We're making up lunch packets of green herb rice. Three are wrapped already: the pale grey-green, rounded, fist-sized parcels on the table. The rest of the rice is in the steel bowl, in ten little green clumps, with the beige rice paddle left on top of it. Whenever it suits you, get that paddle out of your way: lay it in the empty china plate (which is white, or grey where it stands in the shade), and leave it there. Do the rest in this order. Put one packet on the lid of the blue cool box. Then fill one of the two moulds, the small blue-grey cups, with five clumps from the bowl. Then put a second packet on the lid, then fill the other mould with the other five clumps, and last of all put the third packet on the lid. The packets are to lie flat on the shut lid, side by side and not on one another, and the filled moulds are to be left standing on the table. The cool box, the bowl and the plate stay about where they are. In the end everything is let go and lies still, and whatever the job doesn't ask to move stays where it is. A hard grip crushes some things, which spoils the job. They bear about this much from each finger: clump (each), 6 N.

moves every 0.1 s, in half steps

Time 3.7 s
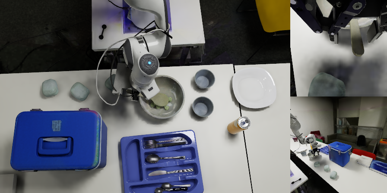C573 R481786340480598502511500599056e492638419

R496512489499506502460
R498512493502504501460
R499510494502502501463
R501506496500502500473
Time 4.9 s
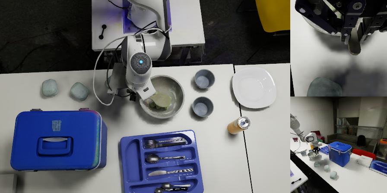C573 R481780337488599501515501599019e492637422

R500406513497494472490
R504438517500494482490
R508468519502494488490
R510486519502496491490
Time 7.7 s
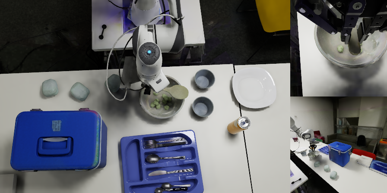C573 R499770341500600502511498599019e496634434

R591500513496504499490
R576498511496504499490
R581498512494504501490
R584500512494506501490
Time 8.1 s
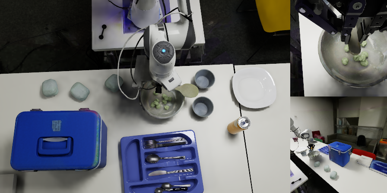C573 R510771343500600502511498599019e497634434

R594500512494506501490
R578500510494506501490
R580502509496504499490
R582502508496504499490
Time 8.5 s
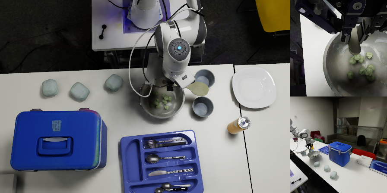C573 R523771345499600502511498599019e500634435

R595504508496504499490
R580504504496504499490
R584506502496504499490
R588508500496506499490
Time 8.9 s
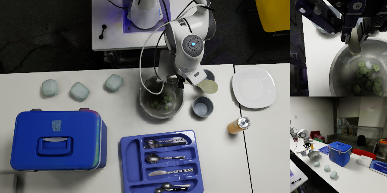C573 R534771348499600501511499599019e501634435

R599510499497506497490
R583508496
R586510496
R589510499
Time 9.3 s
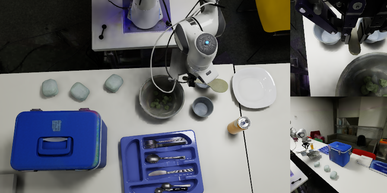C573 R545772350500600501512499599019e503635433

R601510500
R585508498
R585510498
R586510496
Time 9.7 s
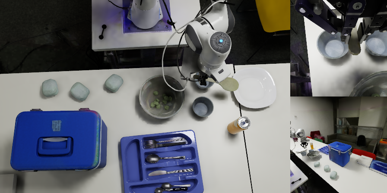C573 R558772352501600502513498599019e506636430

R597512499
R581510497
R585512498
R587514499
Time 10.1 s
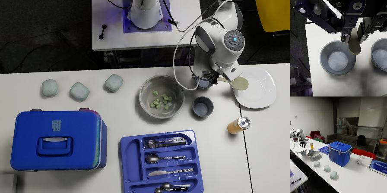C573 R569773353501600501513499599019e508637426

R598516501
R581516502
R584522502
R584528502
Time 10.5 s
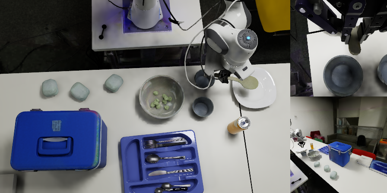C573 R581774355502600501513499599019e512640421

R590532501
R591546503
R590558504
R565552499
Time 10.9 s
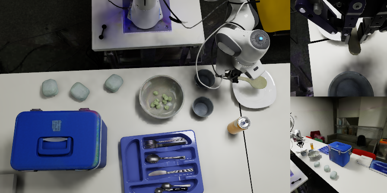C573 R593779357501600501512499599019e517643414

R546568494
R531582487
R521570487
R519580487
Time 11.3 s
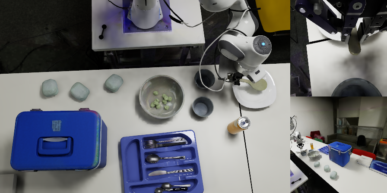C573 R596787357501600502513498599019e521648408

R515586489
R515566489493502502490
R513548490494500501490
R513526490494500501490
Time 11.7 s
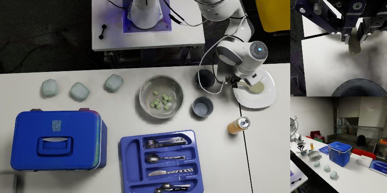C573 R597796357500600503513497599019e524653403

R512512489494500501490
R509510489493500502526
R508512491493500502526
R507514495494502501526
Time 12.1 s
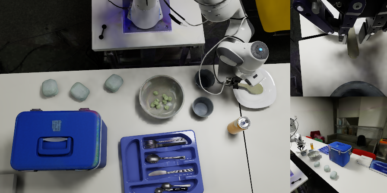C573 R597796356500600501513499599028e525653403

R506512499497502500517
R499494502497502500508
R495474503
R495438503
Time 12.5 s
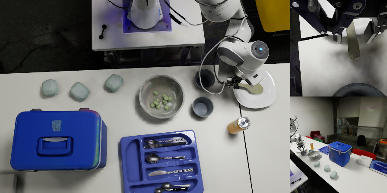C573 R598797356500600501513499599045e525653403

R495404503
R493386505500500503540
R492380506503500503540
R488412508503498503539
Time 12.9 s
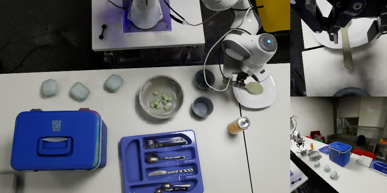C573 R600782354501600498514502599062e522648409

R484448510504498501530
R484480513506498502521
R483496514506498502512
R484500516506496502500
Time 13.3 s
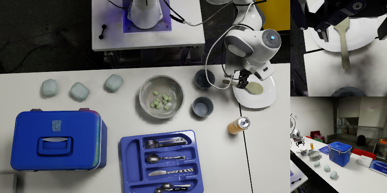C573 R600778354500600498515502599088e520646412

R486500514507496501500
R488498511
R491496508
R493496505
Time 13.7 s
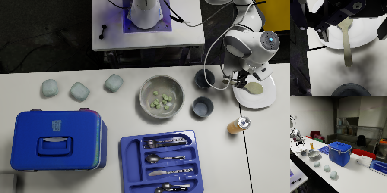C573 R598778355500600501513499599087e520646412

R497494503
R499496502
hold
hold
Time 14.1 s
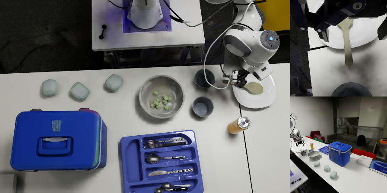C573 R598778356500600501513499599087e519645413

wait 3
R486502499500502500500
R468502497
R444504495497504500500
R428504493497506500500
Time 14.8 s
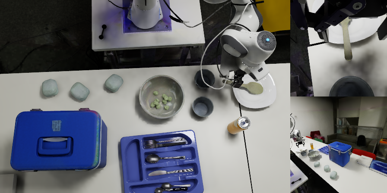C573 R593778356499600502514499599087e518644413

R415504492497506497500
R408504492497506497500
R403502492495506496500
R428500493495506496500
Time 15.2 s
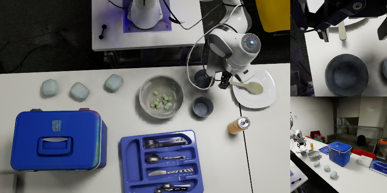C573 R580780355498600502518498598087e513641417

R430500494495506496500
R428500493495506496500
R417502491495506496500
R432500491493504496500
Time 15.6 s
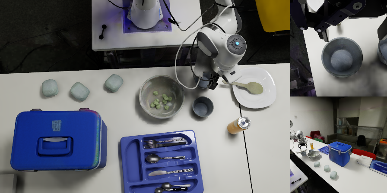C573 R568780355498600503521498598087e510639420

R428500490493504496500
R425500490494504498500
R415500490494506498500
R432498488494504498500
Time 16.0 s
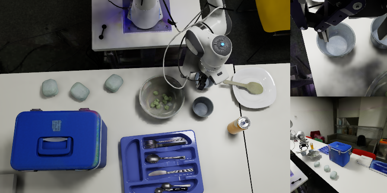C573 R556781354498600503524498597087e507638423

R429498488493504496500
R428500490494504495500
R416500488495504496500
R432498488494504498500
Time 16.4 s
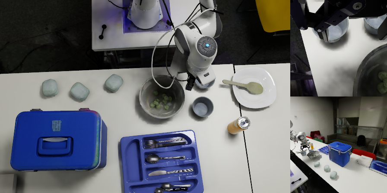C573 R544782354499600503527498596087e505636426

R431498487494504498500
R428500487494504498500
R418500487494506498500
R432500485494504498500
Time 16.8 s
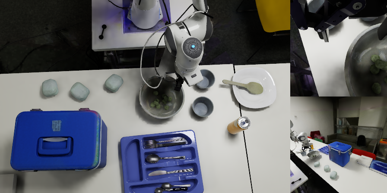C573 R533783353499600503529497596087e502636428

R430498484493504499500
R427500484493504499500
R417500484493506499500
R432500485494504498500
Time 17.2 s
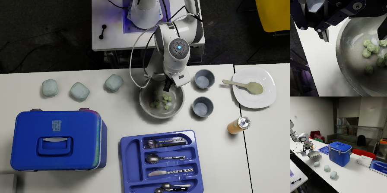C573 R521784353499600503533498595087e500635429

R427500484494504498500
R426500483494504498500
R414500481493504499500
R432498482493504499500
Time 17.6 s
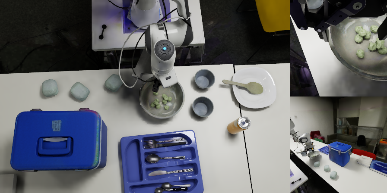C573 R509785352500600503535497594087e498635429

R427500484493504499500
R423500483493504499500
R412500481494504501500
R429500483494504501500
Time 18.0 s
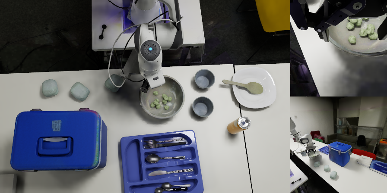C573 R498785352500600503538498592087e495635429

R426502483494504501500
R422504482494504501500
R410506480494504501500
R426506480494504501500
